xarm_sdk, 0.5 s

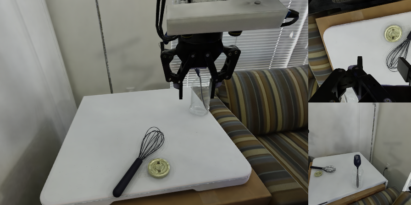R 514 180 262, 2 -8 -100, 71 70 -4, 60. Camera 323 462 433, 66 -57 -50, -67 -75 -3
arm.set_servo_cartesian([513.5, 180.1, 261.8, -177.5, 4.3, 134.8])
arm.set_gripper_position(576)

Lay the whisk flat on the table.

arm.set_servo_cartesian([567.7, 225.2, 217.3, -178.5, 2.4, 125.0])
arm.set_gripper_position(573)
